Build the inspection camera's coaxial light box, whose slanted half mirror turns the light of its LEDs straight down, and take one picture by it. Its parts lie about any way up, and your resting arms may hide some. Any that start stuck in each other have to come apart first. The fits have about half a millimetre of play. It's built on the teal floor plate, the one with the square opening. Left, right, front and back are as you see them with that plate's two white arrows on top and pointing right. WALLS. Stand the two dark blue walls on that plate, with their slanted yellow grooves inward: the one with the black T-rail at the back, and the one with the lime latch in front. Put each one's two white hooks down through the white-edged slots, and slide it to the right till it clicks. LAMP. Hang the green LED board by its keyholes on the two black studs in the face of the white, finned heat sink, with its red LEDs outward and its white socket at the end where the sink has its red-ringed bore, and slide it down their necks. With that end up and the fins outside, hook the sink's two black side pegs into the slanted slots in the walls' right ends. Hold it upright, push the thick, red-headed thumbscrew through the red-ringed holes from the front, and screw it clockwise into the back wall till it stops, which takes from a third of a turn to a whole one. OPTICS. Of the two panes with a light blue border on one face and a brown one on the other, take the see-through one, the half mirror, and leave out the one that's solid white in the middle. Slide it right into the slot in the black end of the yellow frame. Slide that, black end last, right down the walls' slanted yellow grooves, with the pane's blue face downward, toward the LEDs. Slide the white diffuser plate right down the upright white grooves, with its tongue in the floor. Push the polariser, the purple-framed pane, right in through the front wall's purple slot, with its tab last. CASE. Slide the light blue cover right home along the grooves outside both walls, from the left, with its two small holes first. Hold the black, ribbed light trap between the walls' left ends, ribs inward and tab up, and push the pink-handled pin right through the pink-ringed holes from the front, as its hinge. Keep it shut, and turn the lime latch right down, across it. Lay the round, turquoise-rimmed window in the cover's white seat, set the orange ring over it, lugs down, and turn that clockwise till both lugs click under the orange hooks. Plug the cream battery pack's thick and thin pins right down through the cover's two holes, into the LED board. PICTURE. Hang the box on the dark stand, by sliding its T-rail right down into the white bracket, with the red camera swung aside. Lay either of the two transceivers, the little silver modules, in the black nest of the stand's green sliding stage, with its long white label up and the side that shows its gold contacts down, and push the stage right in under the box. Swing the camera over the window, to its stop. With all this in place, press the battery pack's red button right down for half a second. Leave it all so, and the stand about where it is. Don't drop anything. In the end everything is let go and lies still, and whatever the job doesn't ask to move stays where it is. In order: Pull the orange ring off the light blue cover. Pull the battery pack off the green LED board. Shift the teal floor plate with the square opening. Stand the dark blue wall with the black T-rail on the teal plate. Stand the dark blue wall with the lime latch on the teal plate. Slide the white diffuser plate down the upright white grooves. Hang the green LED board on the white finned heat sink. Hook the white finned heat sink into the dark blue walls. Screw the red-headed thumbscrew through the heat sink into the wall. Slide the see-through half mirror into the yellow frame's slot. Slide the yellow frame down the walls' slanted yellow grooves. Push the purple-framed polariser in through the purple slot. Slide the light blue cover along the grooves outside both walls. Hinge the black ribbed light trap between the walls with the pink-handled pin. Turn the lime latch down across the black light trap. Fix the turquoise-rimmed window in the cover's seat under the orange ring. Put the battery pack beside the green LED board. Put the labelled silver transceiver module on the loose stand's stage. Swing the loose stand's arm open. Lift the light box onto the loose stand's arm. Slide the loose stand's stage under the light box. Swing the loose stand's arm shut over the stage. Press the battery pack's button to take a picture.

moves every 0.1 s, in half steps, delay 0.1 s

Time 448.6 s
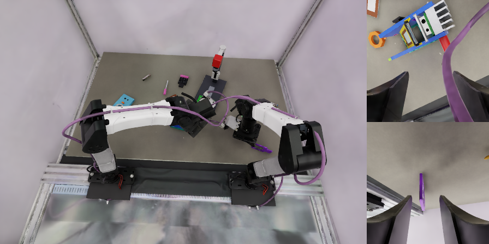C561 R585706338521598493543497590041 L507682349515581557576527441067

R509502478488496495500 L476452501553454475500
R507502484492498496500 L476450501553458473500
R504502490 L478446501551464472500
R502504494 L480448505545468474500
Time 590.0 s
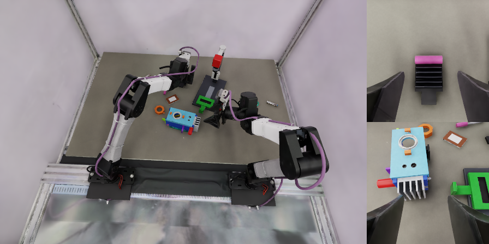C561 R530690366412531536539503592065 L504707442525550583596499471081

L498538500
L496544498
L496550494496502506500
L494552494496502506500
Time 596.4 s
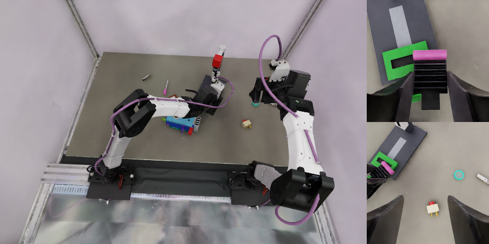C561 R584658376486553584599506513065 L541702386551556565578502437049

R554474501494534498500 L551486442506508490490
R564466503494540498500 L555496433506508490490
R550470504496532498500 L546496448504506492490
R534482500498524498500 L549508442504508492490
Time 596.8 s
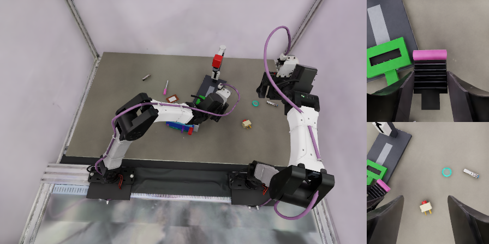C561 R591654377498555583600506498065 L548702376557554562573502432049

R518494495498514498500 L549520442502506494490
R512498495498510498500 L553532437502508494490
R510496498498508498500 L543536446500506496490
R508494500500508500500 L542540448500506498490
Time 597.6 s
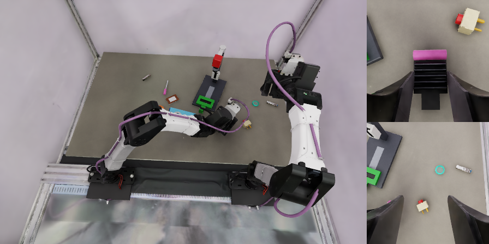C561 R592654376503557582600506493065 L556708364561555557567501426049

R500494502 L523526483
R500494502 L519528487
R500494502 L516530491
R500494502 L512530493
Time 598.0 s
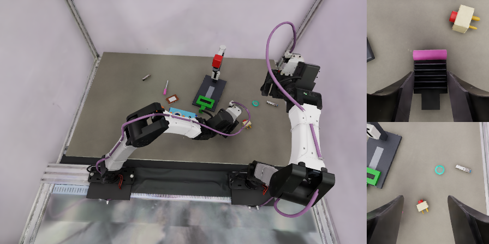C561 R593654376503557582600506493065 L558710363562554557567501426049

R500494500 L510532492
R500494500 L508534492
R500496500 L508532492
R500496502 L508528492
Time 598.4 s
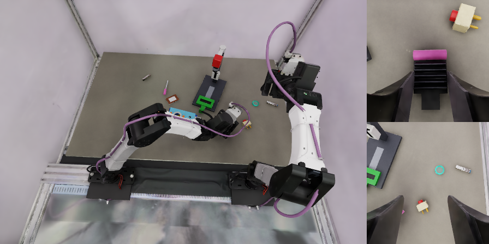C561 R593654376503557582600506493065 L558712363563553557567501426049

L508522492
L508518492
L508516492
L506518492
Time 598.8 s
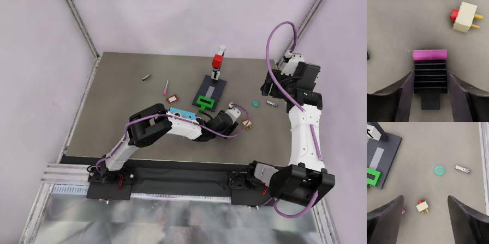C561 R593653376503556583600505493065 L559713362563552558567500426049

L504514492
L500506496
hold
L500496502
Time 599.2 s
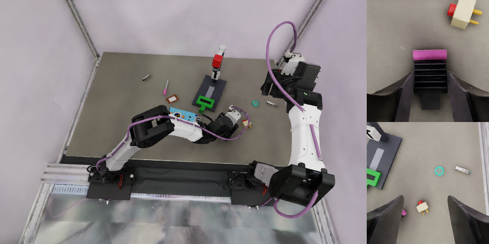C561 R593653376503556583600505493065 L559715361563552558568500426049

L500496502
L500496502
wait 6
L500496500500500500520
L500498502500500500520
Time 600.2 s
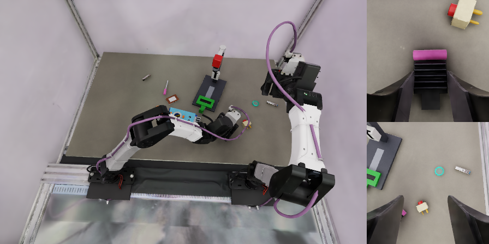C561 R593653376503556583600505493065 L559715361563552558568500427050

L500498502500500502518
hold
hold
hold
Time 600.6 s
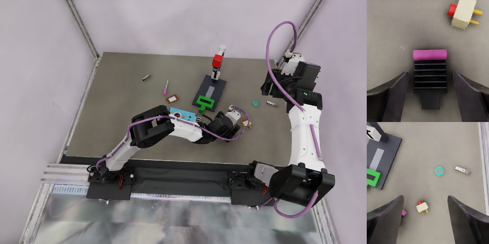C561 R593653376503556583600505493065 L559715361562552558568500427068

hold
hold
hold
hold
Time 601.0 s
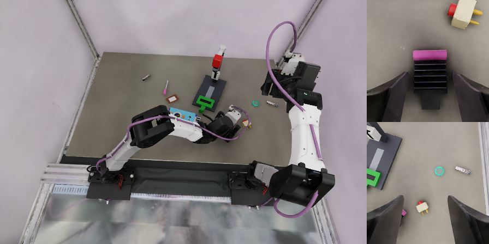C561 R593653376503556583600505493065 L559715361562553558568500427068

hold
hold
R500500498498500500490 L500480500
R500500498498500500490 L500460500
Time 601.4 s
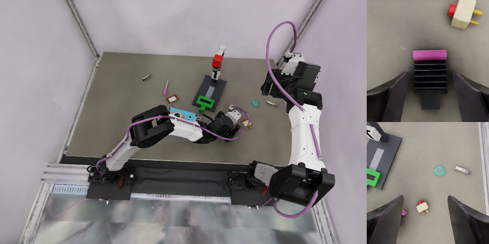C561 R593653376503556583600505493063 L559715361562553558568501426068

R500500498498500500492 L500442500
R500504496 L500424502
R500506496 L502402502
R500506496 L504386504504500492500
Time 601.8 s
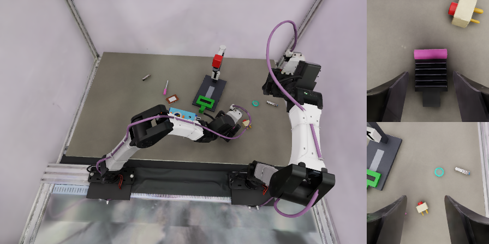C561 R593652377503555583600505493056 L559712361560556557568502426068

R500506496 L495376514502498492500
R500504496 L483380525502496496500
R500504498 L477400525500494498500
R492514496494492494500 L460432546498490502500
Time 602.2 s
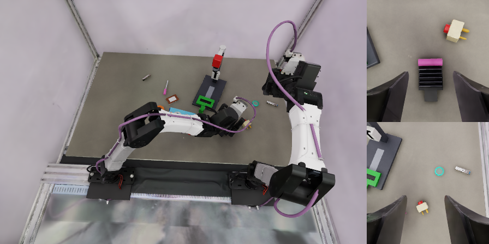C561 R593653376503556583600506493056 L560697362562553558568501427068

R484524495489486486500 L443464567496486504500
R476532493487480483500 L434486577494484506500
R472538491485476479500 L430494581494482504500
R471544489483474477500 L431492575494484502500
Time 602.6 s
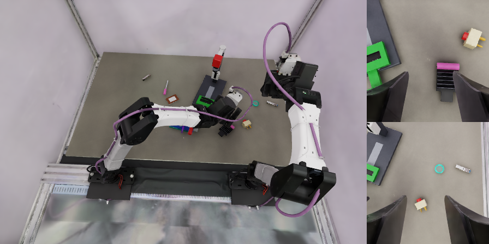C561 R590655376500559581600500499056 L552695374554556562574503433068

R473550487481474477500 L435490565494486500500
R475554485479474477500 L433490561494486500500
R475558481477472477500 L429494559494486500500
R475560479477472477500 L425498558492486500500
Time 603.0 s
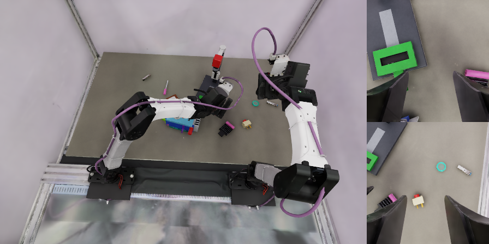C561 R586658375497564577599490512056 L543696385547558566580503440068

R475562477477472477500 L420500554492486500500
R475562475479472475500 L420502552492486500500
R477560475479472477500 L420502550492486500500
R479558475479472477500 L420500548492486498500
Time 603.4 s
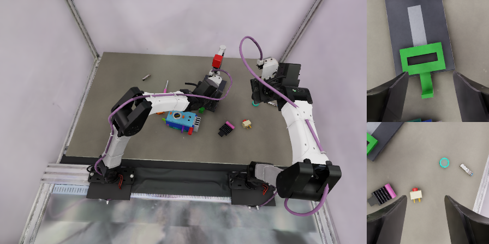C561 R582663374494570571595481526056 L532698395539561569585503448068

R481554475479470477500 L418500546492484498500
R479554475479470477500 L416502544492484498500
R479556473479470477500 L416500540492484498500
R479556471479470477500 L414502538490484498500
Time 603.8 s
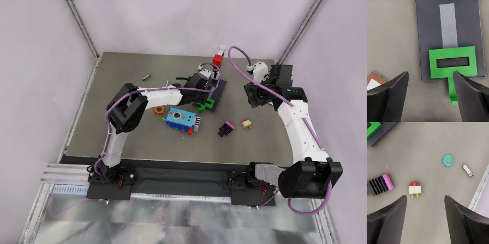C561 R579667372492574566588474539056 L520700404532564570590503456068

R481556471479470477500 L414502534490484498500
R483554469479470477500 L411502532490484496500
R483552469479470477500 L409502530490484496500
R483552469479470477500 L411502526490484496500
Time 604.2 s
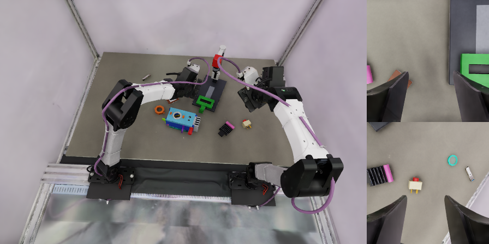C561 R576671370491579560579469553056 L507702411524567570594503465068

R485550469479468477500 L411502524490482496500
R484550467479468477500 L411502520490482496500
R486550467479468477500 L411504516490482496500
R484550465481468477500 L407504514490482496500
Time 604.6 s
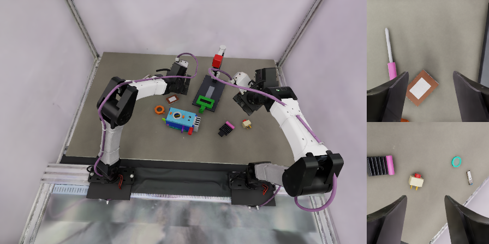C561 R573674368490583555568465565056 L494704417516570570597503474068

R484550467479468477500 L404504513490482494500
R486550467479468477500 L406504510490482494500
R483554469479464473500 L436498503494488494500
R481560469479460471500 L466494494496494494500
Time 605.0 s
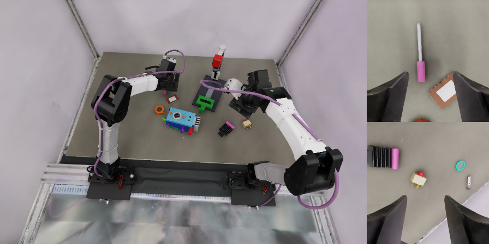C561 R570677366491587549554463576056 L479706421509572569599503484068

R476566467477456469500 L491492486498500494500
R477566469477454469500 L499490484498502494500
R477564469476454467500 L501490484498502494500
R478562467478452467500 L503490484498502494500
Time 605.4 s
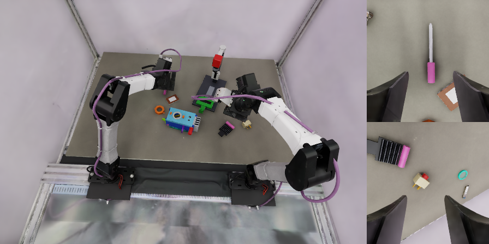C561 R565684364492591540531464588056 L478706421509573568599503485068

R480560465478452467500 L501490486
R482560465478452467500 L502492492
R484558465480452467500 L502498496
R484558463478452467500 L500506498
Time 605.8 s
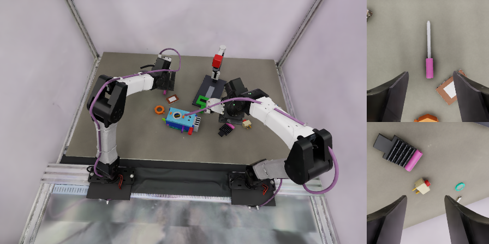C561 R560690362496594533506467594056 L478704420511572568599500484068

R486556461480452467500 L500508498
R488552463480452467500 L498508498
R490552460480452467500 L498506500
R492552460480452467500 L498506500
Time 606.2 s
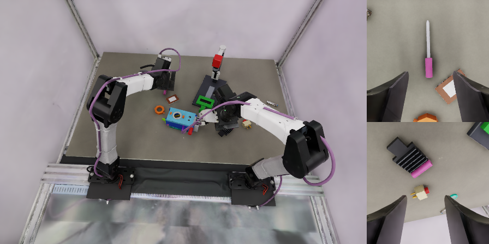C561 R555695359501596527480474595056 L478704419511573568599500484068

R494550460480452467500 L498506500
R496550458482452467500 L500504500
R502538466485464473500 L500504500
R506536466487466475500 L500504500
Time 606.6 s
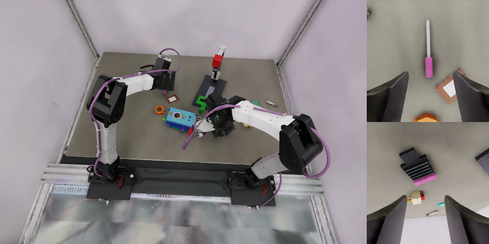C561 R552701356508597522457483589056 L478704419511573568599500484068

R507532470487470477500 L500504502
R506532466487468475500 L498504500
R509530470487476479500 L500504502
R513528469489478478500 L500504500
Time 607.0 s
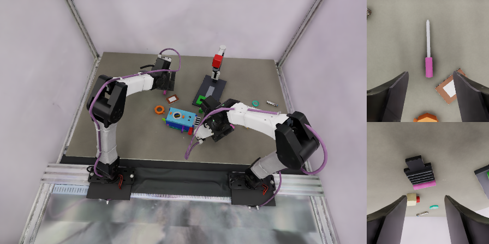C561 R549703355511597521445488583056 L478704419511573568599500484068

R515528469489478480500
R512530467487476479500 L498504502
R512532465487474479500 L498504502
R515528469489480480500
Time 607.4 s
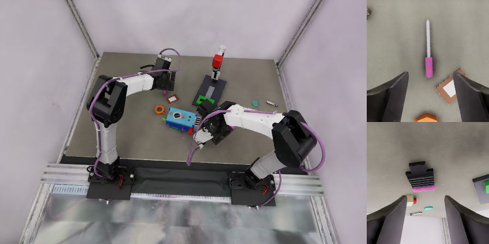C561 R548704353514597520438493578056 L478704419511573568599500484068

R517522473491486482500
R519518477491490486500
R519516479491494486500
R519514479493494488500
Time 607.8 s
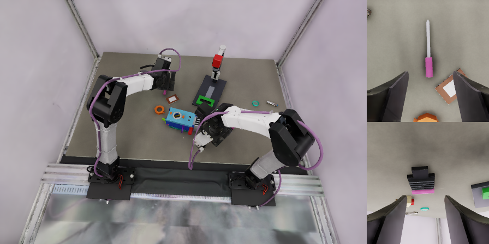C561 R548705353516597520434495575056 L478704419511573568599500484068

R519514479493496488500
R519512481494496490500
R513508485496498494500
R510504492
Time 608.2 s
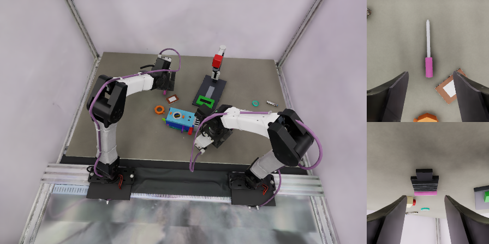C561 R549707351518596519433498574056 L478705419511573568599500484068

R506502494
R504500496
R504498496
R502500498
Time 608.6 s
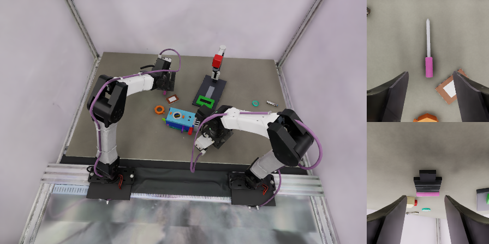C561 R550707351519596518433500574056 L478705419511573567599500484068

hold
hold
hold
R498522504500498500500 L500510502502500500474
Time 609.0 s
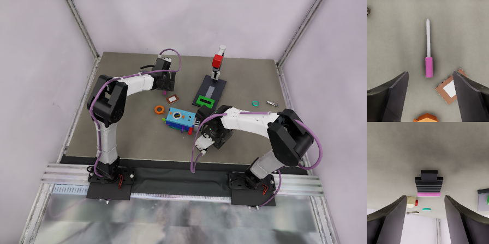C561 R550707350520596518433500574056 L478705419511573567599500484068

R496542508498498502500 L500520502502498500474
R494552510 L498528502502498500480
R491548514 L496538502
R485538517504500508500 L496542500
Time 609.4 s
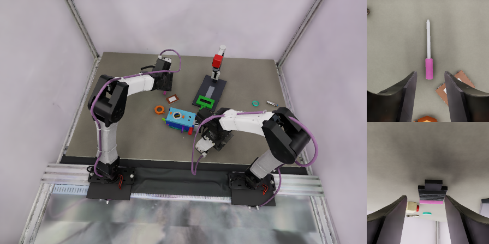C561 R551713349522596515431504572056 L478707420510573568599500484042

R485528517504500508500 L498538502
R487522515504502508500 L498532502
R489518513504502506500 L498526504
R490516510502502506500 L498522502
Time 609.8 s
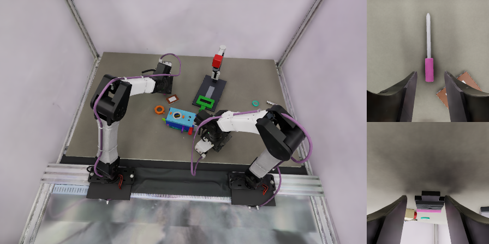C561 R550716350521596517431503572056 L478713419510573567599500484042

R492514510502502506500 L498522502
R494512510502502506500 L498522502
R492508508502502506500 L498522502
R494506508 L498518500
